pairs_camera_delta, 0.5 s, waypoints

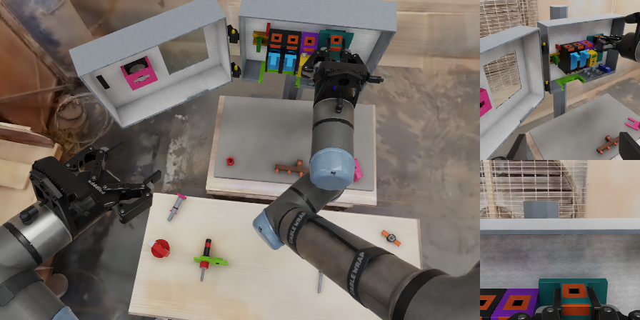R 205 -247 726, 15 -88 45, 99 12 -8, 27. L -174 -2 600, 57 -53 62, 79 56 -24, 87. Camera 1769, -3 -35 -94

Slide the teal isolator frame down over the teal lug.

R: position x=-1 y=-5 z=-1 rotation rx=-0.4 ry=-0.1 rz=+0.2 grip=-27 | L: grip=+1
